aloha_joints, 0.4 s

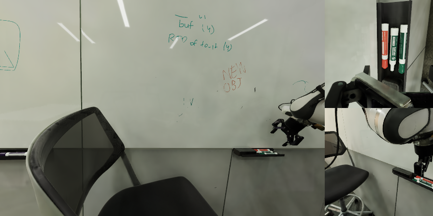R joints -76 25 42 -126 -5 175 -116, 568 -362 131, 51 -10 -85, -84 16 -52, 89. Camera 109 550 369, 93 -34 -13, -33 -94 7
[-1.334, 0.443, 0.730, -2.204, -0.095, 3.049, -2.023, 1.00]

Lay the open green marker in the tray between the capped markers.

done
